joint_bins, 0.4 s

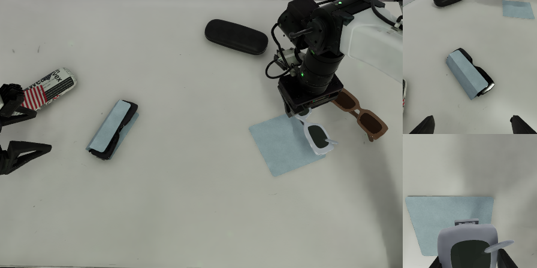R joints 27 127 107 -71 0 5, 379 -206 82, -1 -1 -100, 38 -93 0, 46. L joints 4 76 39 -20 47 48, 298 296 137, 41 -71 -58, -86 -50 1, 77. Camera 2 -2 712, 45 0 -89, 0 -100 0

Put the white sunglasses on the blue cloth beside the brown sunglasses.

127 131 115 144 128 128 110 128 128 128 128 128 128 207
